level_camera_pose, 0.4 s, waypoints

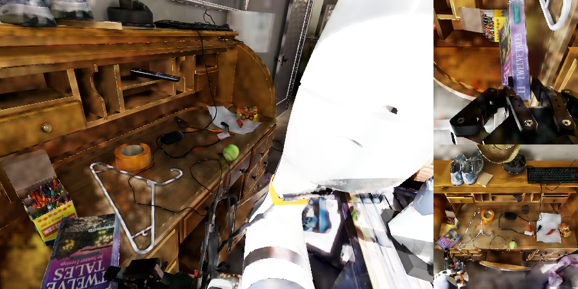R -154 406 216, -98 4 18, 4 100 -2, 30. Camera 445, 3 48 88, 100 -7 0
R462602304402504518504600498030

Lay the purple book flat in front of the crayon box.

R460606305402503518503600499000
